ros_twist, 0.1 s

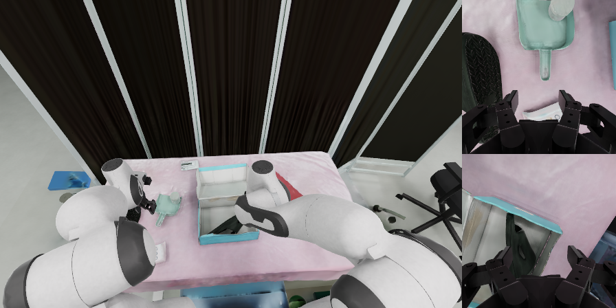R 392 -81 196, 1 0 -100, -88 -47 -1, 75. L 431 400 176, 0 -6 -100, -18 -98 6, 56. Camera -57 38 1090, 66 -2 -75, -3 -100 0

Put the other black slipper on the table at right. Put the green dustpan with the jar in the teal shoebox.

right_twist: {linear: {x: 0.015, y: 0.049, z: -0.042}, angular: {x: -0.02, y: -0.01, z: 0.13}}
right_gripper: {position: 0.075}
left_twist: {linear: {x: 0.029, y: -0.047, z: -0.038}, angular: {x: 0.09, y: 0.06, z: 0.00}}
left_gripper: {position: 0.055}
